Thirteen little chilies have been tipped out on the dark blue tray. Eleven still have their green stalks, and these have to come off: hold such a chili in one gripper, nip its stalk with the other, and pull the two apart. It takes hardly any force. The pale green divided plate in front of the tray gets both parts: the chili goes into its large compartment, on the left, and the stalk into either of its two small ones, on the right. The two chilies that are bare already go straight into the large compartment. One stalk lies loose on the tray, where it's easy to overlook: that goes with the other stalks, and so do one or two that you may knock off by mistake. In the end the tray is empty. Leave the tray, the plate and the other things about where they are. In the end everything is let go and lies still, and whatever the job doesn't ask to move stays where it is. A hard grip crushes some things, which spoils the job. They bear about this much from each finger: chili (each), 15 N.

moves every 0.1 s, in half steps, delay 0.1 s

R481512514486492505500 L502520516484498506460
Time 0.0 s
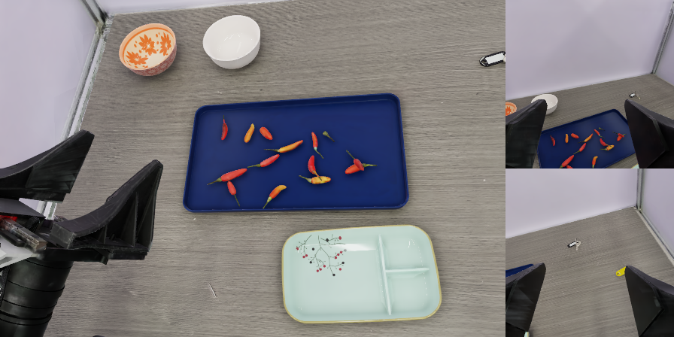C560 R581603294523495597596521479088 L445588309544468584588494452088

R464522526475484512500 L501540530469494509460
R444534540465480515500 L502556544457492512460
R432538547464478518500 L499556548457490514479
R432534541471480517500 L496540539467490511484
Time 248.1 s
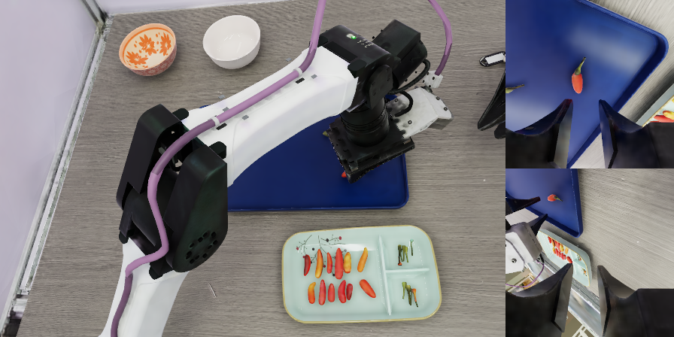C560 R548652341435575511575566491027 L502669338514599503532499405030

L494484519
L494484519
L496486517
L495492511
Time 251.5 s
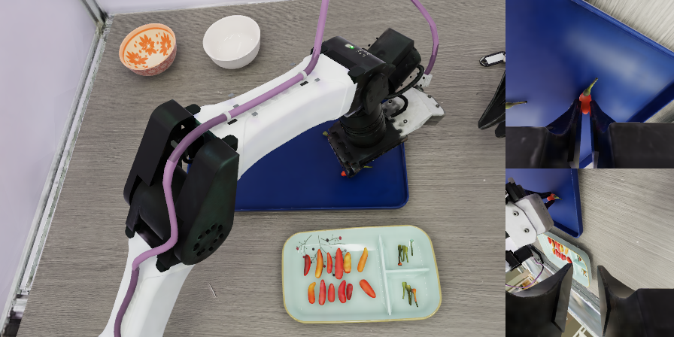C560 R548651341436576511575565492027 L503676341515599506541499409009

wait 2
L500492500
L500482500
L498476502497490492500
L498468502494476484500
L498462502490466477500
L498454502489458469500
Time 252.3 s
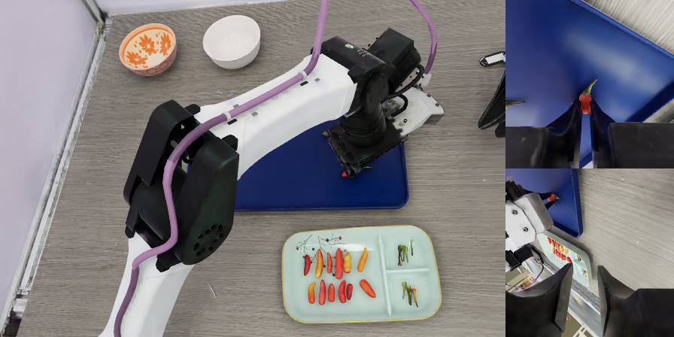C560 R548651341436576511575565492027 L503676341516599505545497411009

L496448504489454465500
L499442506489452465500
L505436512492452463500
L509432513494452460500
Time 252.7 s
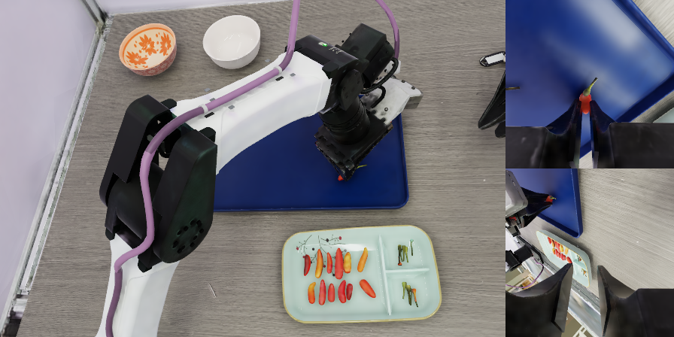C560 R548651341436576511575565492027 L501675340526596502563485424009

L507432513494452458500
L506432516494452458500
R476502500 L504434520494452458500
R452506503 L502436522494452458500
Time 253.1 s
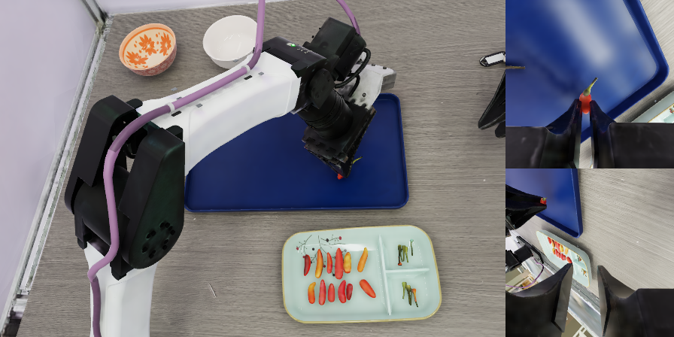C560 R548651341436576511575565492027 L499672340537593504574474438009

R424508505 L502440522496456462500
R404506507 L502444522498460464500
R399504512 L502446522499464466500
R401502516 L500448522501466468500
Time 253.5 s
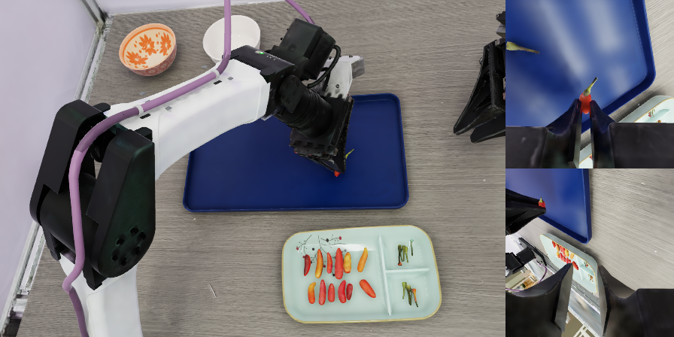C560 R537654341435576509575565492027 L497669341547588509582461458009

R405504519 L498450524501468468500
R405506519 L496452524501468468500
R403510519 L496452524501468468500
R402514522 L494454525503468468500
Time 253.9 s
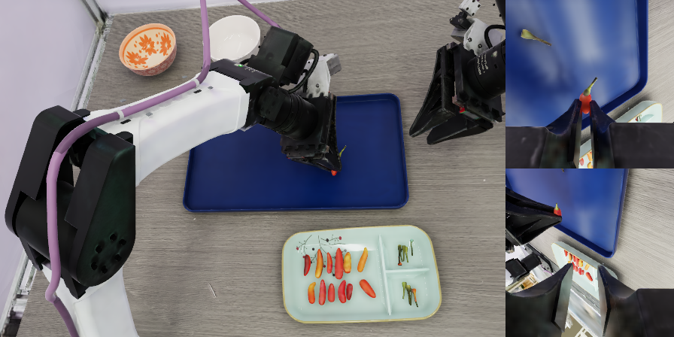C560 R523653342435576510575565493027 L495669341553584513583452473009

R406518525 L496454524503470470500
R430518527 L501452526505478473500
R440518526 L503452526508480475500
R448514525 L504454524508484477500
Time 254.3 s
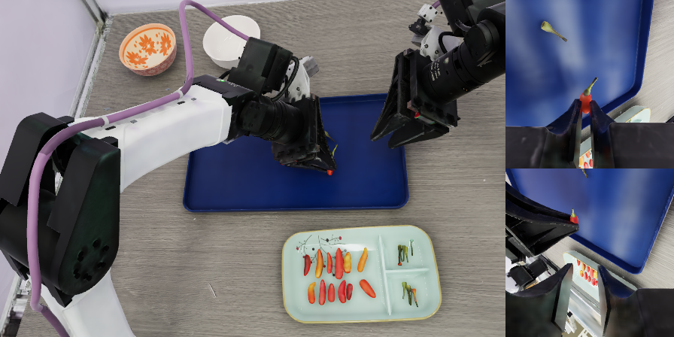C560 R511655342436576510575565492027 L494669342557580518582445485009

R448512525 L500458518506484479500
R448514521 L500456520506486481500
R455514516 L500458522508488483500
R464514518 L500458520509490485500
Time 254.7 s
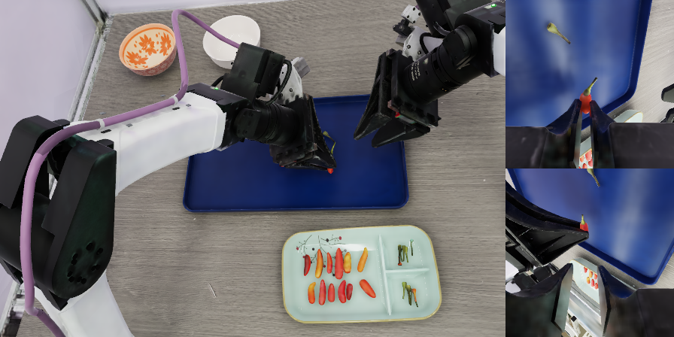C560 R506655344436576510575565491027 L493669343559578521580441492009

R468514517 L500458518509492485500
R468512517 L498458516509492485500
R466512517 L498458516509492485500
R465512515 L498458516509492487500
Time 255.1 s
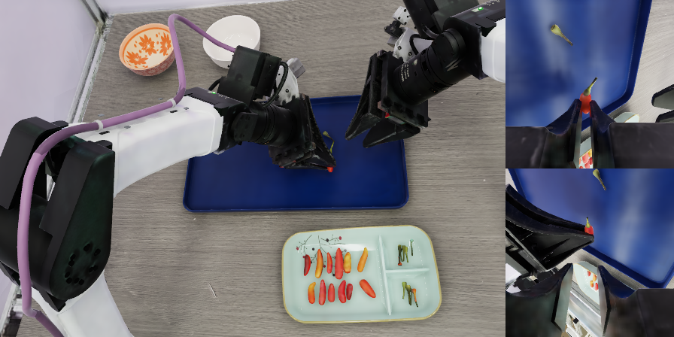C560 R503655344436576511576565490027 L493669343560577522579439495009

R471512515 L500458518509494487500
R477512514 L502458518511496489500
R483512514 L500458516511498489500
R485512513 L499460514509498491500
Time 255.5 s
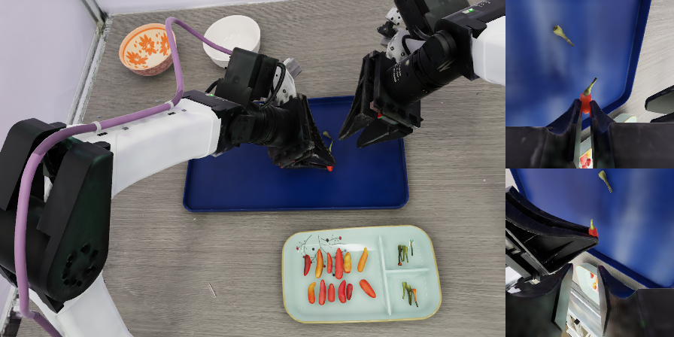C560 R501655344436576511575565490027 L493669343561576524578438496009

R485512513 L499464512509498491500
R485512513 L501476510505500493500
R487512511 L502492504
R490508505 L500504498
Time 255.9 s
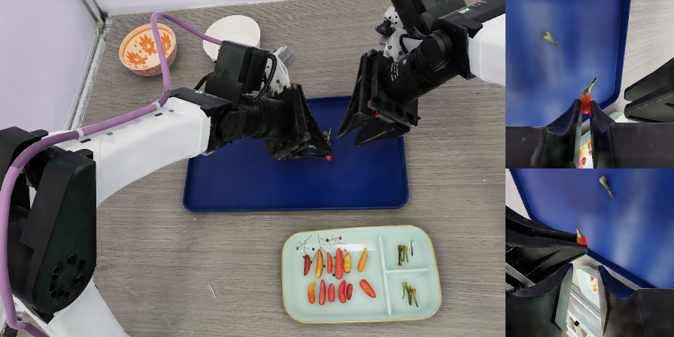C560 R500657346436576511576565491027 L493663345564572528576435494009

R494502503 L500506498
R498496502 L500506498
R500496502 L500508498
L498506500
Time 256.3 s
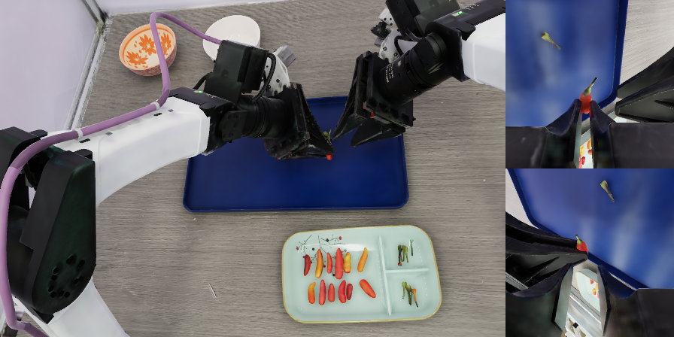C560 R499657346436576512576565491027 L493663345564572527575435494009

L498506500
L500506500
L500506500
L500506500
L500506500
L500504500
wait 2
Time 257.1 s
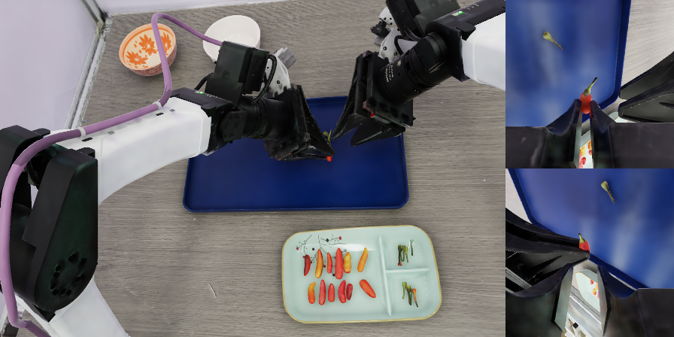C560 R499657346436576512576565491027 L493664345564572527576435495009

hold
hold
hold
L500496502
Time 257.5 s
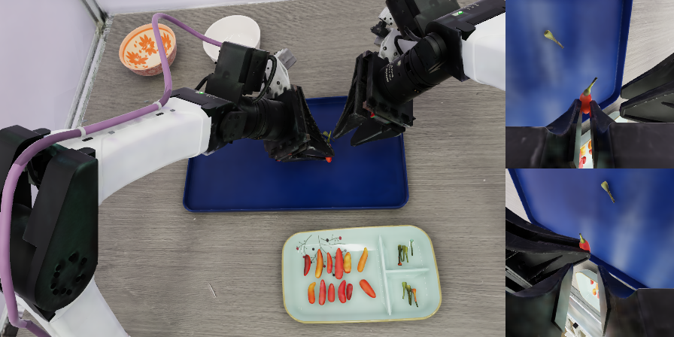C560 R499657346436576512576565491027 L493664345564572526576435495009

R497502512 L500496502
R493504527 L500496502
R490508539 L500498502
R492518539
R500522518492498497500
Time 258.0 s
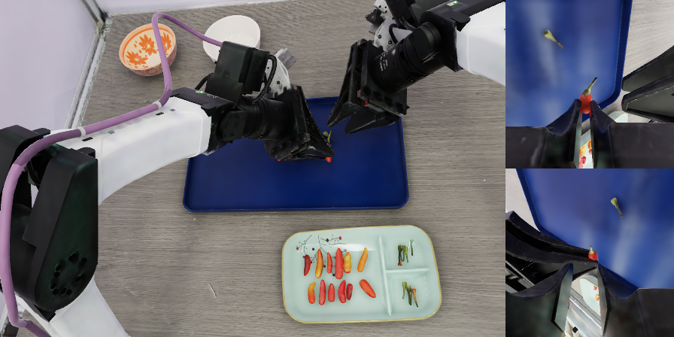C560 R497656352435575514575566494027 L493664345564572526576435495009

R496528500492498497500
R493528489494498497500
R491528487
R493528491
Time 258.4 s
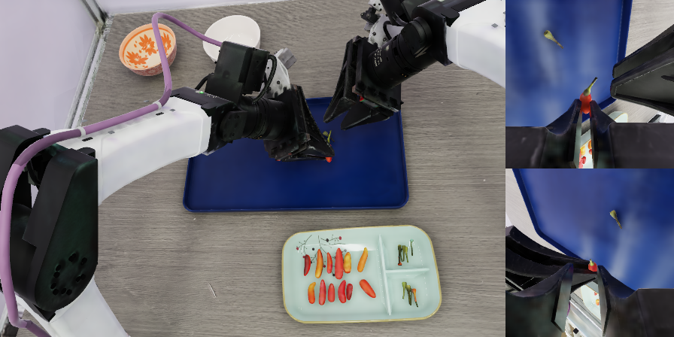C560 R496657354436575513575566493027 L493664345564572526576435495009

R489532489
R487536489
R487542489494500497500
R487544489494500497500
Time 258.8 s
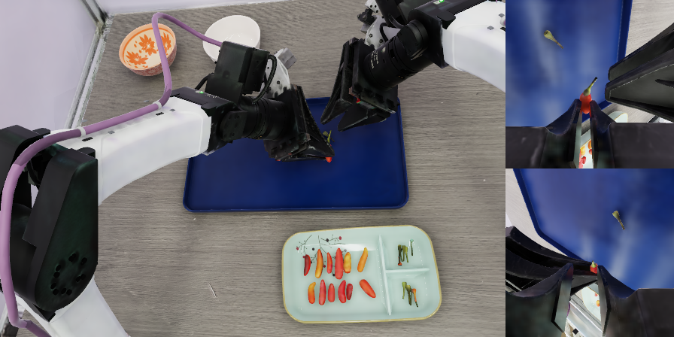C560 R495658353435575513575566493027 L493664345564572526576435495009

R489542491494500497500
R493536493
R495530492
R497526492
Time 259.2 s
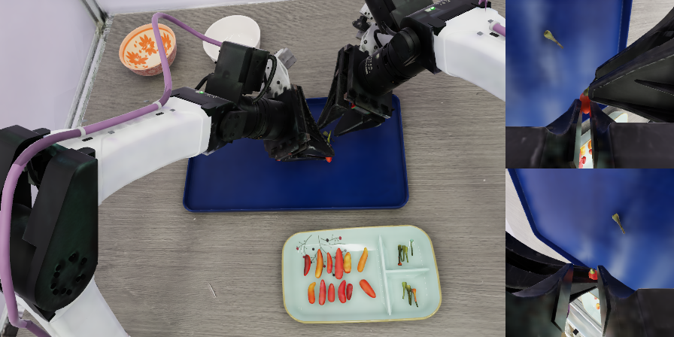C560 R493660353436576512575565493027 L493664345564572526576435495009

R499524492
R499524492
R499524492
R499522492
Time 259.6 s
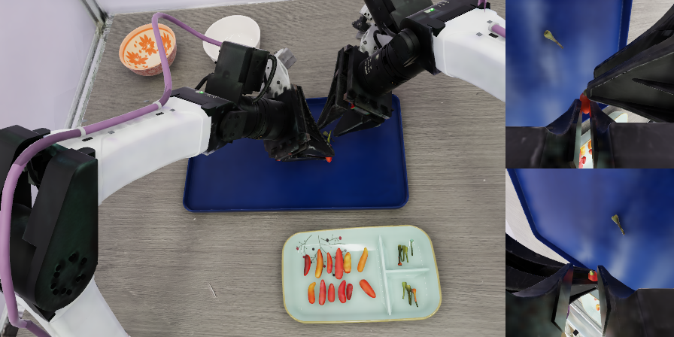C560 R493661353436576512576565492027 L493664345564572526576435495009

R499516494
R500508498
hold
hold
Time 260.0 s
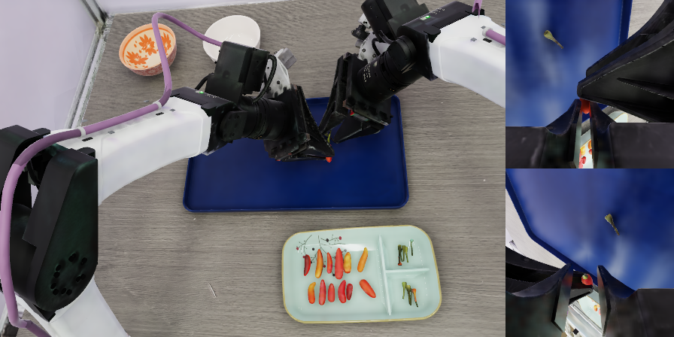C560 R493664352437577511576564491027 L493664345564572526576435495009

hold
R500498502502500502472 L500498502
R500498502502500502472
R500498502500500500483
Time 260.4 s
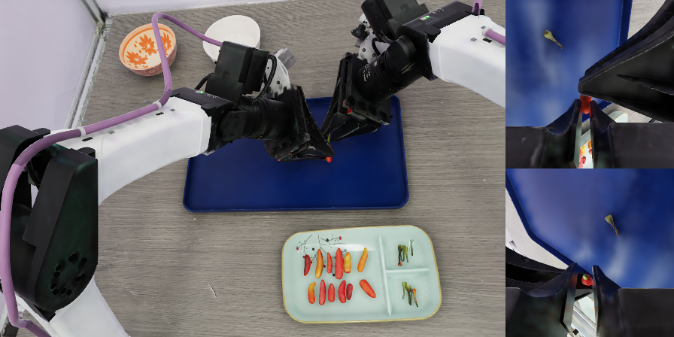C560 R493664352437577511576564492004 L493664345564572527576435495009

R500494500
R500494498
R500494498
R500494500 L502500496
R500494502 L501500494
R500492504 L499502488
R503492506 L498506482
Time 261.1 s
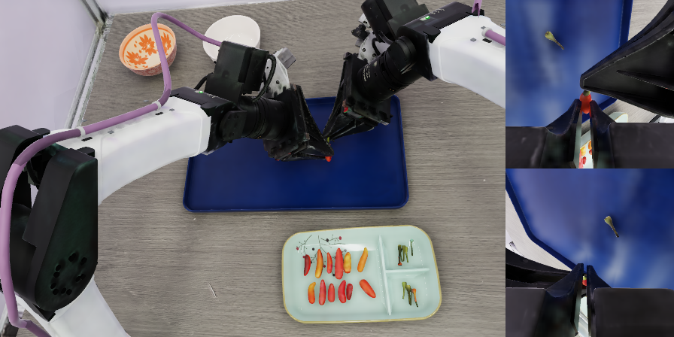C560 R493664352437577511576564491004 L493664345564572527576435495009

R503486508 L496502476
R503480512 L495500468
R524480502 L493492448
R545482492 L493486426
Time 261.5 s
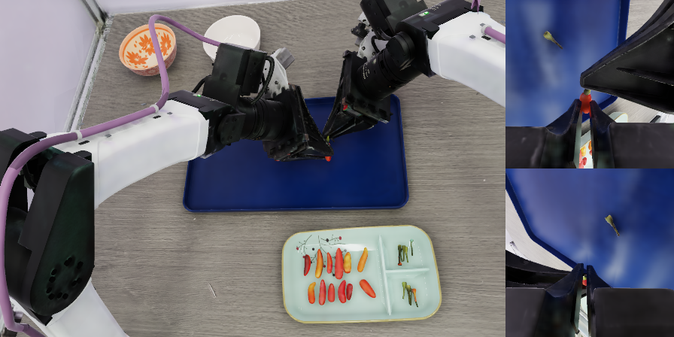C560 R493662352437577510576564491004 L492663345564571529575434493009

R563488468506500495496 L497490408491502513500
R578484450507502489496 L509488405490504521500
R569460447515500488496 L511500406489504527500
R549448447523498488496 L507518405483500534500
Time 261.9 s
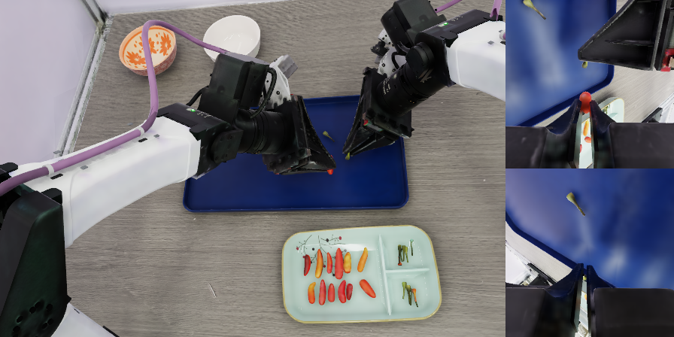C560 R503667344441581505579559485004 L495658334563573527577437489009

R541456442523498486496 L503524407482498538500
R538472434519500484496 L501520411484498538500
R531484425516500482496 L504516415486498538500
R526486421516500480496 L504508421490498537500
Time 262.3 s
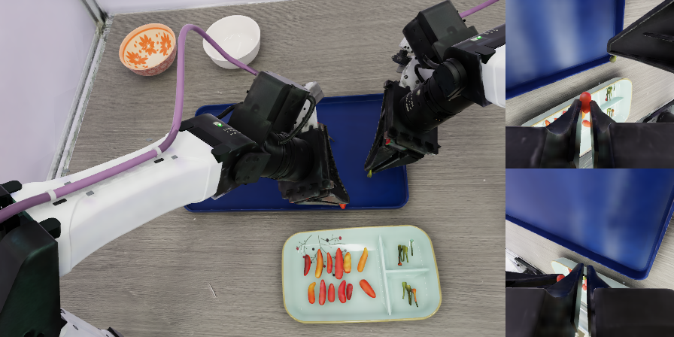C560 R509663332447584509583554488004 L498661321552583520586449490009

R525486423516500480496 L505508423490496537500
R525484425516502482496 L499522426490496539500
R527486427514504483496 L491538431488496539500
R527490425512506481496 L484554435488496541500
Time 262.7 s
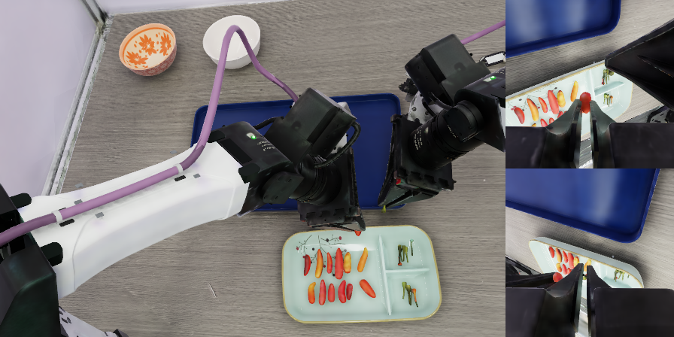C560 R512662318455589511588546492004 L502661311542589518591460488009

R527494425510508481496 L477568454489494535500
R526498421510508479496 L477568470493494527500
R530502421508508479496 L476562484496494518500
R527512425508508479496 L479550488495494515500
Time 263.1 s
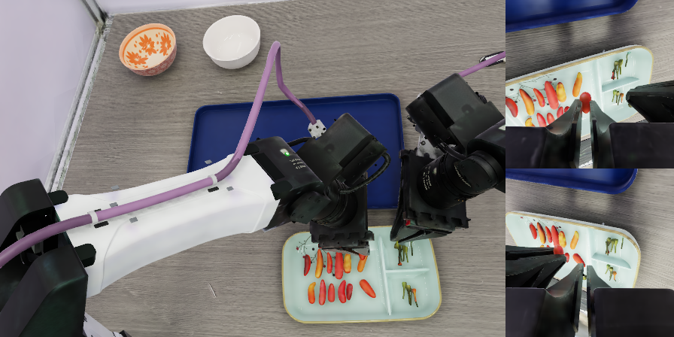C560 R515662305462592514592539494004 L502667306533593515594468489009

R526522433506510479496 L479544488495496513500
R525530443504510482496 L479536488495496513500
R522528456504510483496 L479530486497496510500
R520520474507510487496 L478530484497496512500
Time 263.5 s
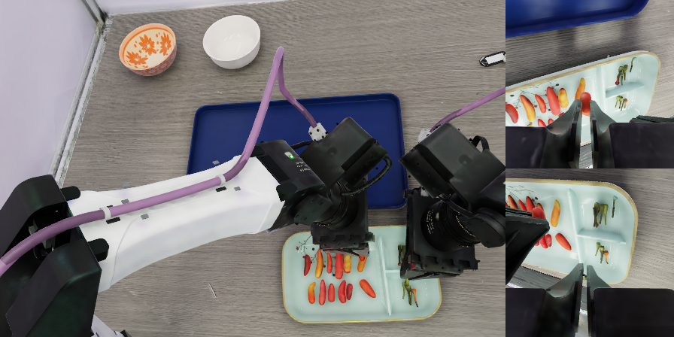C560 R516665295469594514595532493004 L502669306532593515594469490009

R513516493509508493496 L478530484495496513500
R510518503510508497496 L481524488497498510500
R509520507508506497496 L485518489497498508500
R507520507508504497496 L489512491499500506500
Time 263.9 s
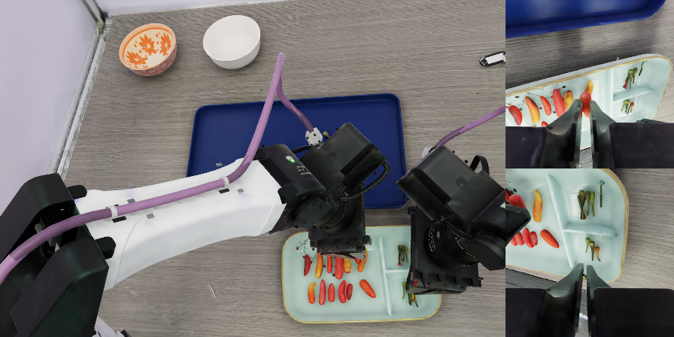C560 R518668292473595515595529492004 L500672306529595515596472492009

R505520508508504497496 L495504492
R505524506506504497496 L498502496
R506528503504504498496 L498500496
R508524503 L496500498
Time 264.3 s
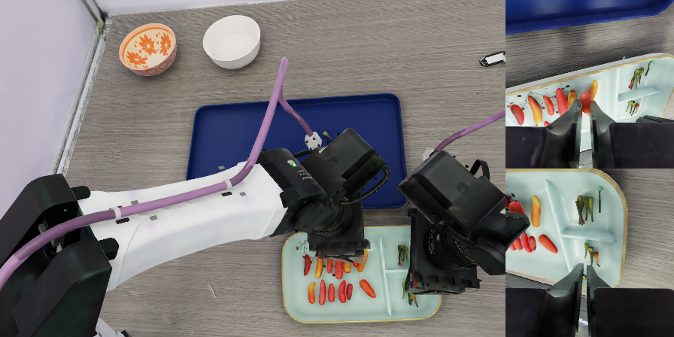C560 R517670292472595517595529491004 L500673305528595515596473492009

R508518503
R508512503
R508510503
R508510501
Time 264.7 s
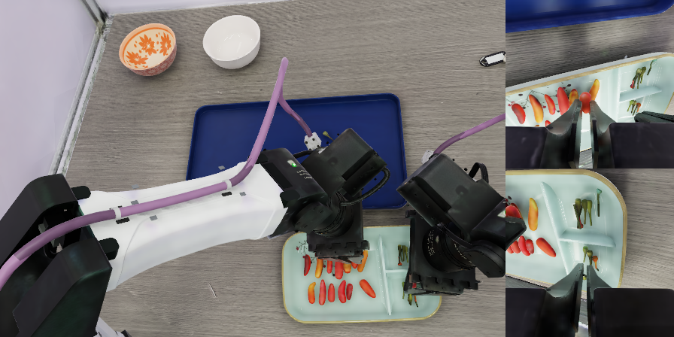C560 R517671292472594517595530492004 L499673305527595514596474492009

R510510501
R508510501
R506506503
R502502504
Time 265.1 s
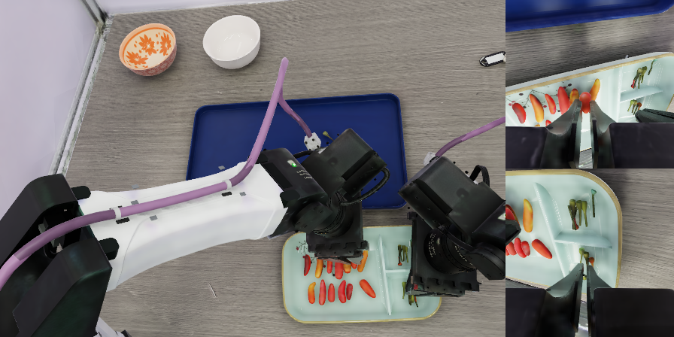C560 R518672292473595518595529491004 L499673305527595514596474492009

hold
hold
hold
hold
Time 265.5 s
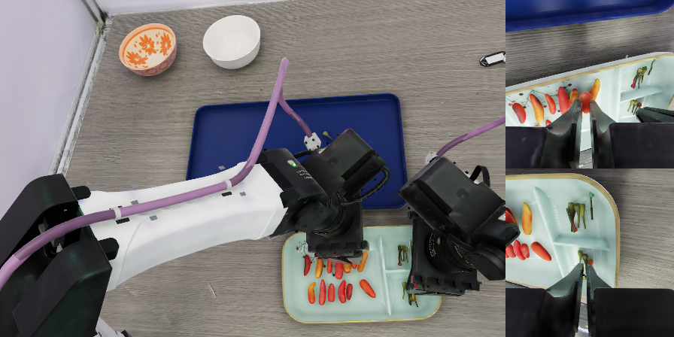C560 R518672293474595518595528491004 L499673305527595514596474492009

R500500500500500500514 L502498500500500498508
R500500500500498500509 L502498500500500498508
R500500498500500500507 L502498500500500500507
hold
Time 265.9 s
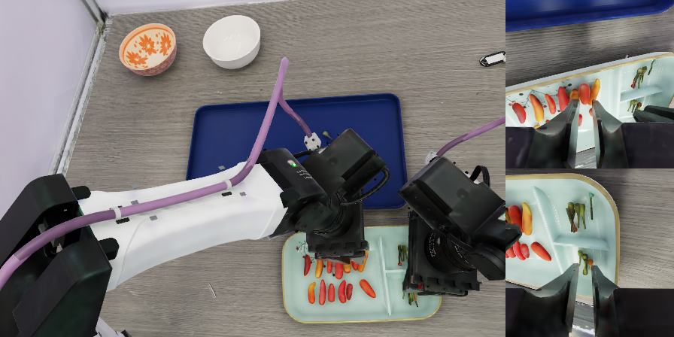C560 R518672293474595518595528491013 L499673305527595514596474492016

R504476500 L502474502
R508452499 L501452508
R532426497 L499430530498486502500
R552400497 L503410554500472502500
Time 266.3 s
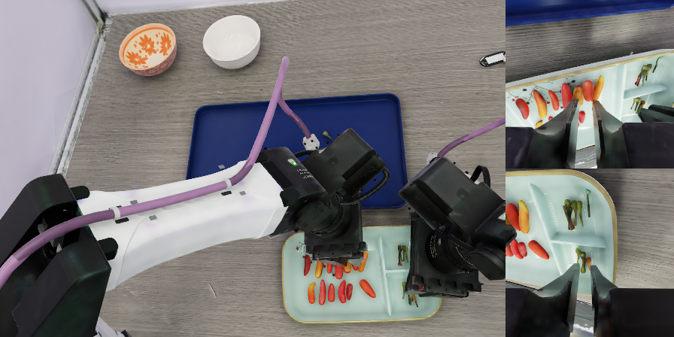C560 R519670292475595517596527490013 L498671304524596512597476493016

R574406495 L497424577500462504509
R589426483 L484456586499456508509
R580454474494490499500 L475488575495462513506
R581466470492488497500 L473506573493462515500
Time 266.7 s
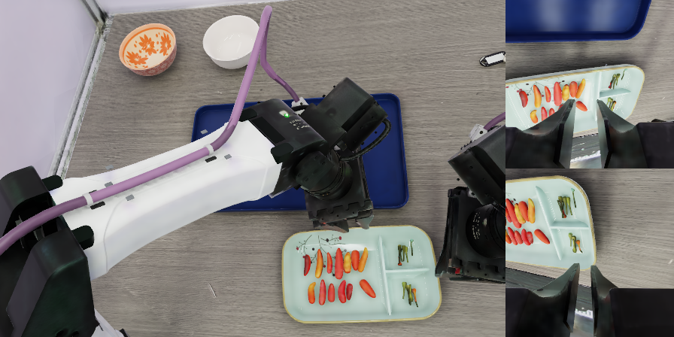C560 R531659294475594523595529486013 L499661316522596517597476509025

R583472468494486499500 L477502577495462513500
R577474468494486501500 L485492576499464508500
R579480468496486502500 L486490584501464508500
R581492464494484501500 L482492584501462510500
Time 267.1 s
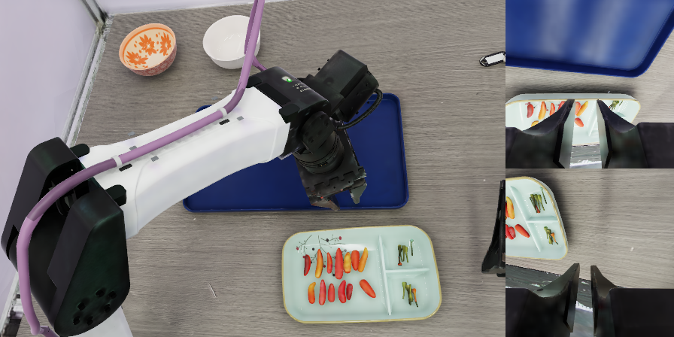C560 R544655294476594523595528486013 L497663326515598517595482525025

R575500463492484501500 L483494578501464510500
R545500467494484503500 L480496584499460512500
R515496470494482505500 L476494589499458512500
R495496474496484504500 L479494576499464510500
